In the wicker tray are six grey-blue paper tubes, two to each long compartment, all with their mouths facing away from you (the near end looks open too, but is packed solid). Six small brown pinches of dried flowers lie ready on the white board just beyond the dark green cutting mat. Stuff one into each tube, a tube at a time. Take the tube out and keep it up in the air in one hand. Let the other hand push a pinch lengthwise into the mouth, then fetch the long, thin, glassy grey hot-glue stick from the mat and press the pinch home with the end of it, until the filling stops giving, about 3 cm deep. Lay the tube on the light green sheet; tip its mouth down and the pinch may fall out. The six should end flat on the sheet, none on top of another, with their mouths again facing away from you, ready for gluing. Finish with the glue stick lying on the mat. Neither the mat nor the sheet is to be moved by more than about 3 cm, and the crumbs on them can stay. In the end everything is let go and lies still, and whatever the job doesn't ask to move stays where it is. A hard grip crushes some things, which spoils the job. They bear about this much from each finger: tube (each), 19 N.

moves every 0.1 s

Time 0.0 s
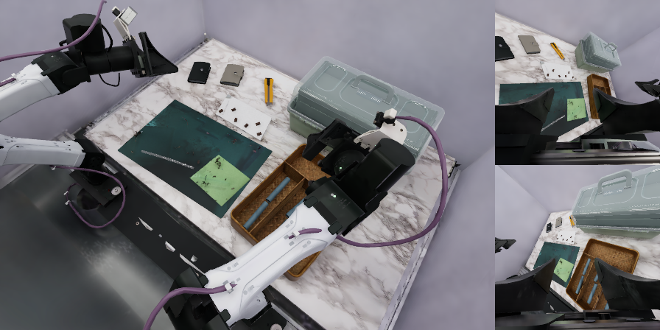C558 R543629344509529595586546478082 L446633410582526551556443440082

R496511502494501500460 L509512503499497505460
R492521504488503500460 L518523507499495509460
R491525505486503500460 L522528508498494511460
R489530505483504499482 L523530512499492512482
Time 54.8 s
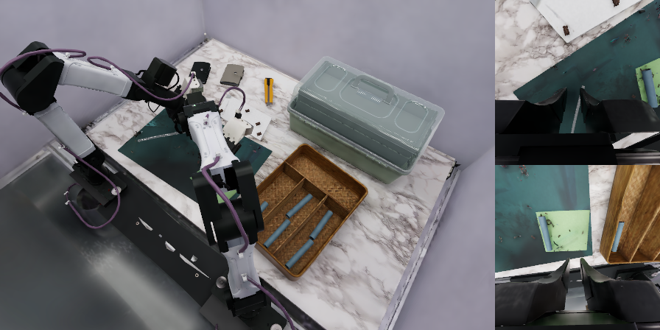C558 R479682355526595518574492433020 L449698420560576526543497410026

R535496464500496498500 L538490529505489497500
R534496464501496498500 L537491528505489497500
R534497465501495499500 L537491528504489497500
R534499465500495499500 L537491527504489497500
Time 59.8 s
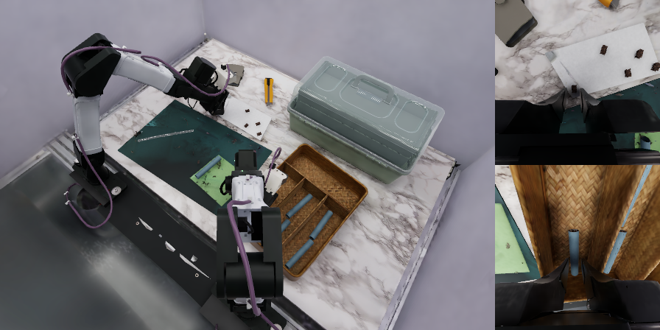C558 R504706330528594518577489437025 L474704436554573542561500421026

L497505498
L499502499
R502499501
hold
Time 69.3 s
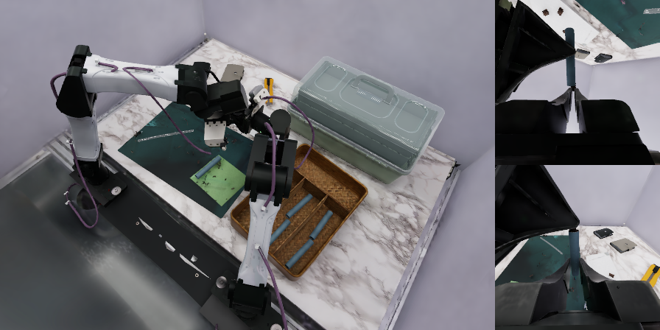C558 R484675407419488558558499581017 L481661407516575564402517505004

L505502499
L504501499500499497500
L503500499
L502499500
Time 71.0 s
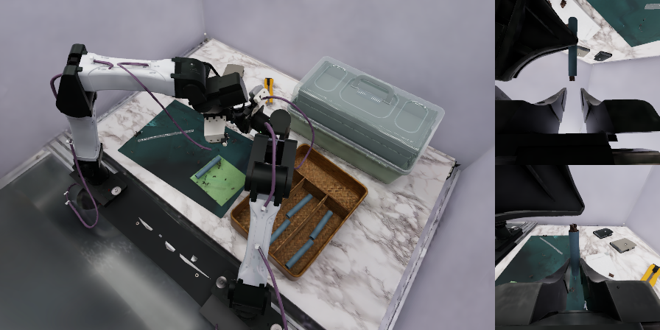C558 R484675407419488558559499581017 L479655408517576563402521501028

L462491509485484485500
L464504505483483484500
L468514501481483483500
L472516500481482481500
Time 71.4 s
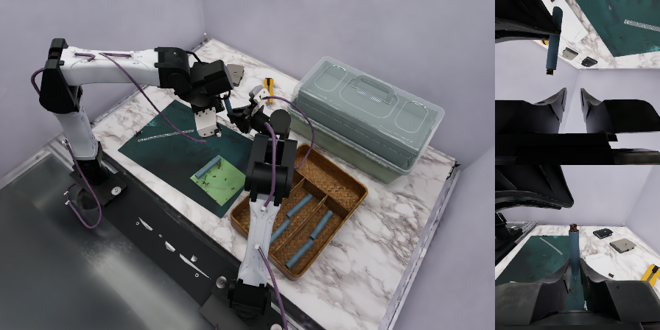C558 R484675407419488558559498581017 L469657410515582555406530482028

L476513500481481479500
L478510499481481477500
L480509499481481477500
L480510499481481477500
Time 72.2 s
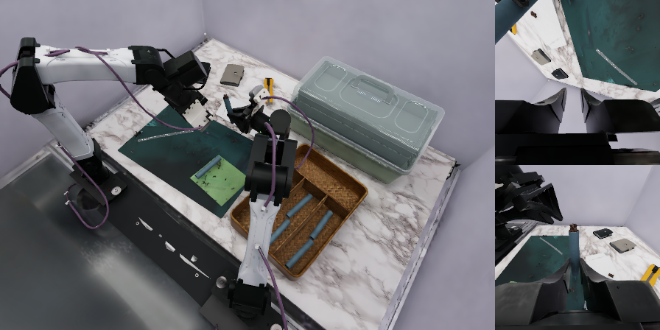C558 R484675407419488558559498581017 L452670412523590537433542439028

L488512498482482476500
L490513497482483476500
L492513496482483476500
L495513496482483476500
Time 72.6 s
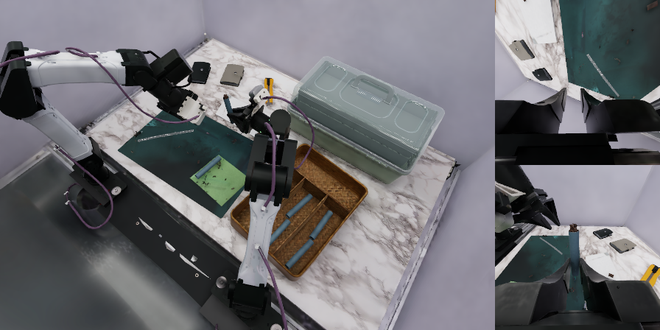C558 R484675407419488558559498581017 L444677412530591528453540421028

L496513496483483476500
L498513496483483475500
L499513495483484475500
L501513496484484475500
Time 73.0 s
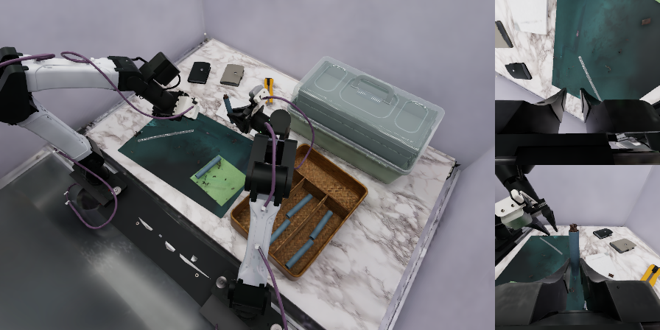C558 R484675407419488558559498581017 L439685411538590521476532408028

L503513496484484474500
L504513497484484474500
L505512497484484474500
L507509499486485475500
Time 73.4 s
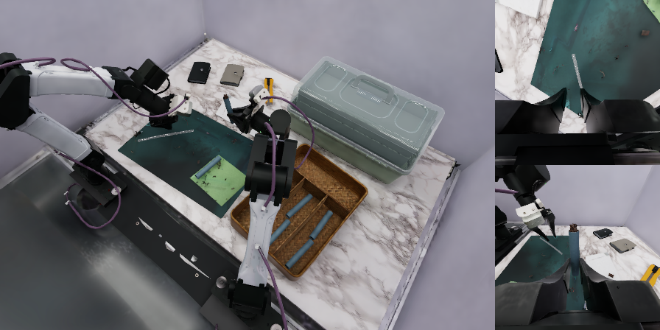C558 R484675407419488558559498581017 L434694410547587517499519402028

L509505499488487476500
L511501500491490478500
L513494501494494481500
L513492502496496483500
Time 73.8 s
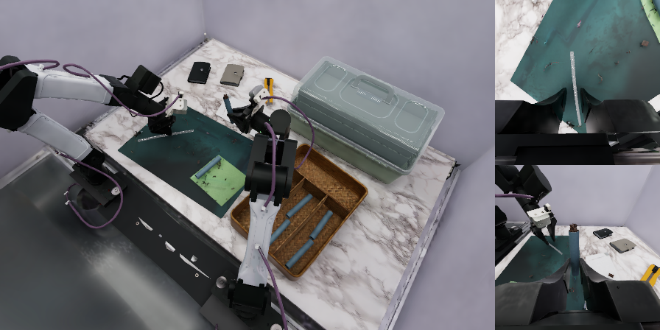C558 R484675407419488558559498581017 L433700409555582515514509401028

L512491502497497484500
L509494501496497485500
L507495501496497486500
L508494501496497486500
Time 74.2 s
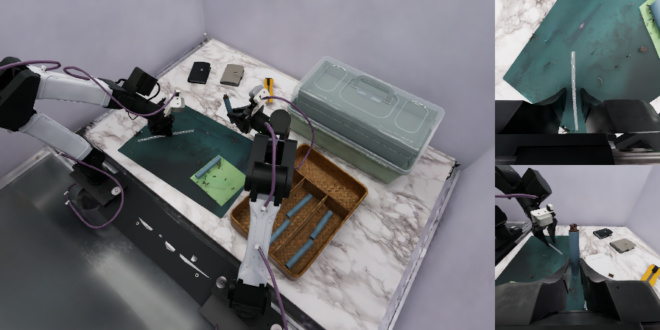C558 R484675407419488558559498581017 L432701409559579515520504402028

L508495501496497487500
L509493501497498488500
L509491501498500490500
L509490501500501491500
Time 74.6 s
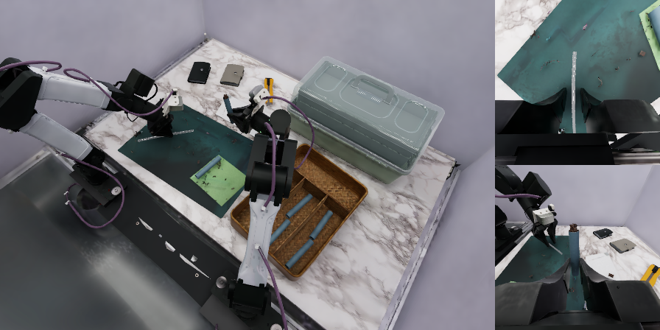C558 R484675407419488558559498581017 L432702410562577516524500403028

L509490501500502492500
L508491501500502493500
L508491501500502493500
L507491500500502494500
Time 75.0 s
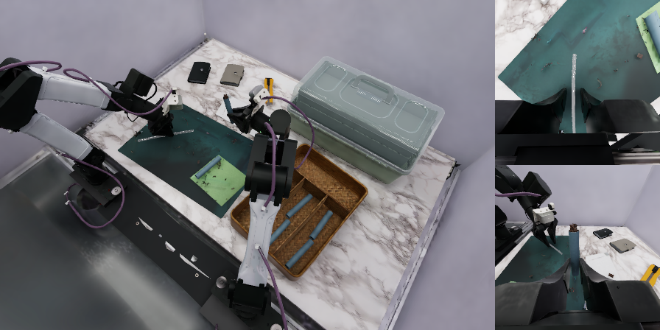C558 R484675407419488558559498581017 L433702410565575515524499403028

L506493500500502495500
L504495500500502497500
L502497500
hold
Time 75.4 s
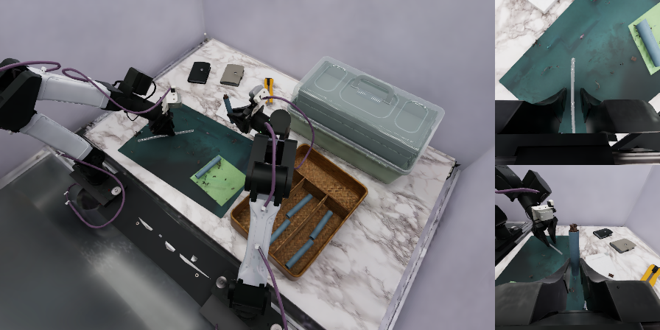C558 R484675407419488558559498581017 L434700409568572514523497403028

hold
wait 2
L499504502
L499507502
L499510502
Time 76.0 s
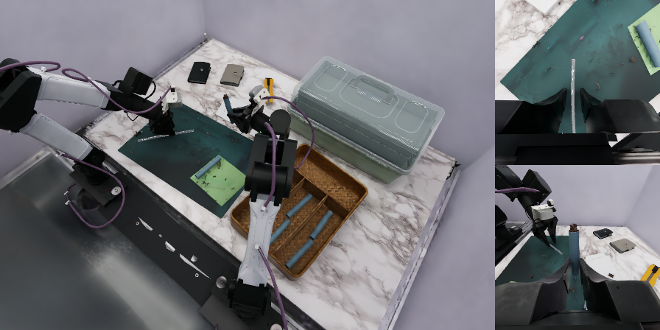C558 R484675407419488558559498581017 L435700410568572514523498403028

L499514501
L498518500
L497518499
L498516500
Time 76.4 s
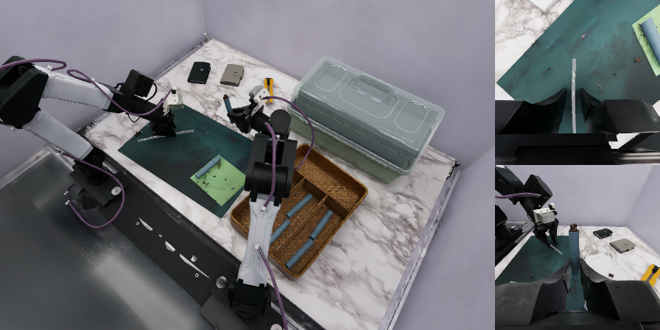C558 R484675407419488558559498581017 L435703410568572515523498403028

L498512500
L498510500
L497508499
L497508498
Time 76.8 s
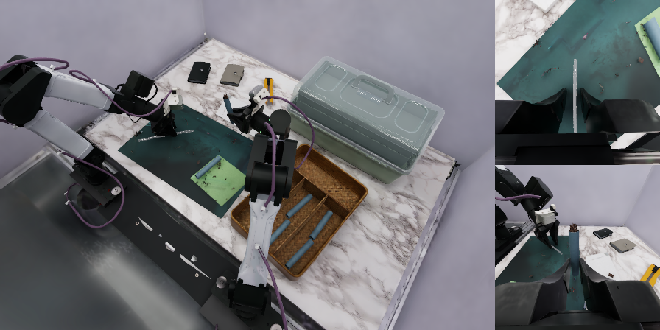C558 R484675407419488558559498581017 L435703411569571515523499403028

L497508497
L497509497
L497508497
L498505498
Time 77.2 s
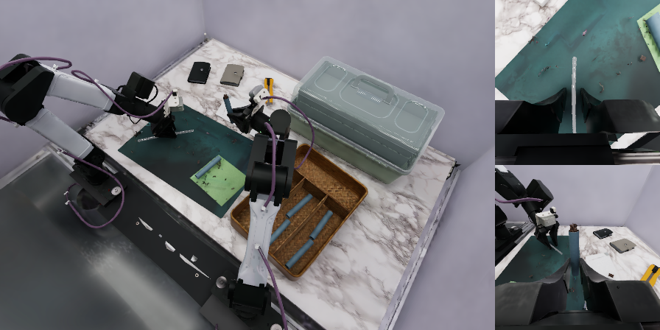C558 R484675407419488558559498581017 L434705410568572514523497403028

hold
hold
hold
L500500500501500500472
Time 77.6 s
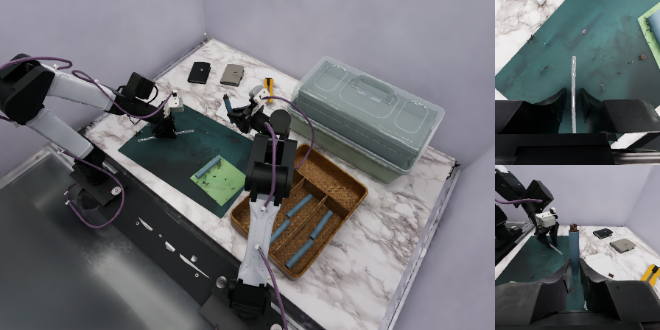C558 R484675407419488558559498581017 L434706410567573514523498403023

L500500500501500500472
L500500500501500500482
L500500500501500500495
L499500500500500500495
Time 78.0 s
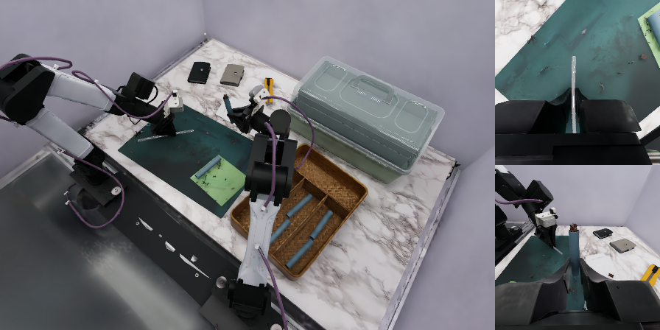C558 R484675407419488558559498581017 L434706410568572514522498403006

L499499500500500500495
L499492500
L499485500
L499471500504505504495
L500459501509509508495
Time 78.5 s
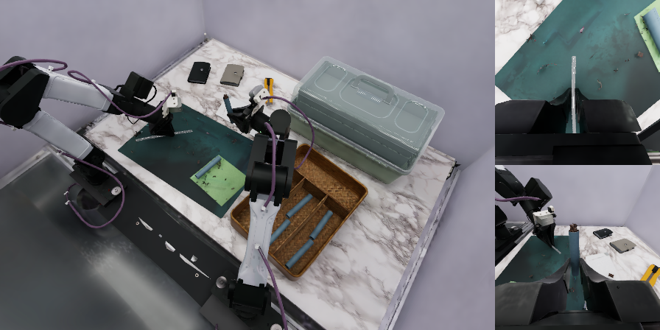C558 R484675407419488558559498581017 L433703409567573514521499402006

L503451504513513512495
L502451503515516515495
L499459500514516518495
L495464498514516520495
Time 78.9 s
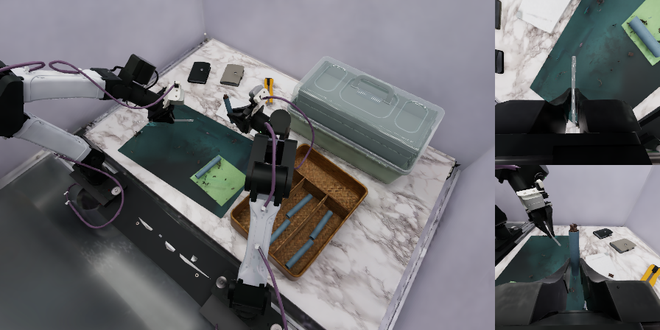C558 R484675407419488558559498581017 L437688411562577515505516401006

L497464498515516520495
L499460499516516520495
L503458501517516519495
L504459503517516519495
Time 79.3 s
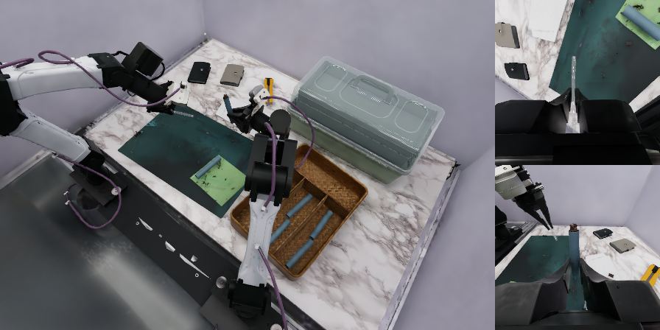C558 R484675407419488558559498581017 L440677411554583518484531406006

L506463503517516520495
L507467503516515521495
L508466503517515521495
L509464504517515520495
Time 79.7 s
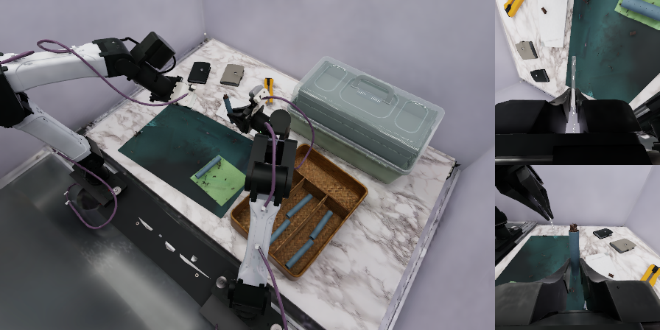C558 R484675407419488558559498581017 L445667411544587522463540416006

L509462505518515520495
L509462506518515520495
L509462505518515520495
L509462505518516520495
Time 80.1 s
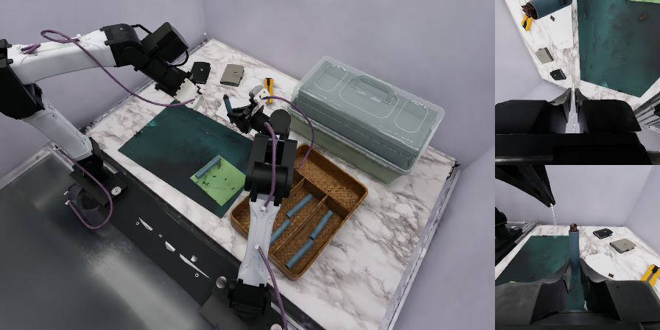C558 R484675407419488558559498581017 L452656411536588529443546432006

L508462505518516520495
L508461505518516520495
L508461505519516520495
L508461504519516520495
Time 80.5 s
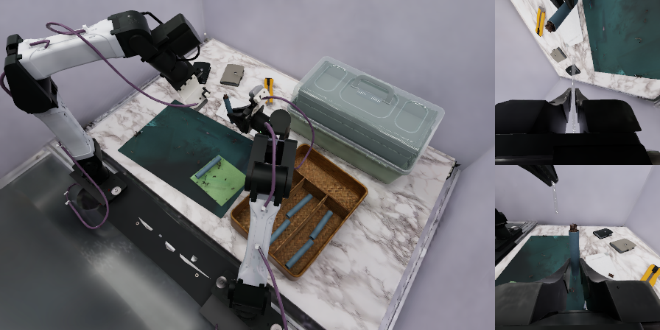C558 R484675407419488558559498581017 L458645412530588538427546450006

L509462504519516521495
L510464504519516521495
L512468502520516521495
L513473500520516521495
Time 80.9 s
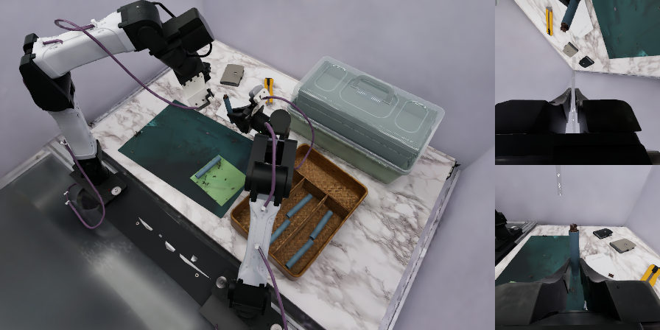C558 R484675407419488558559498581017 L465636412525585547413541471006

L517479498520516521495
L521483498520516521495
L522488497520515519495
L520491497519513517495
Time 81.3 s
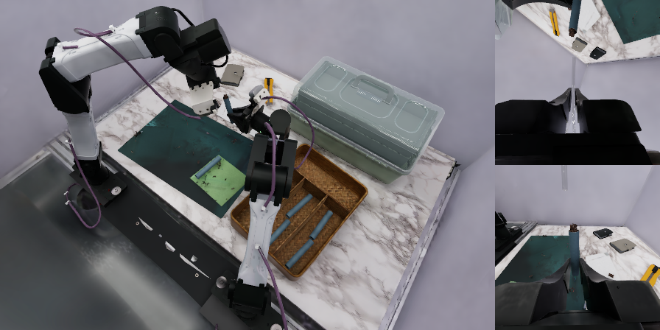C558 R484675407419488558559498581017 L474635410521581555405529493006

L516491497517511515495
L509489500513507510495
L503492502510504506495
L498497503507501504495
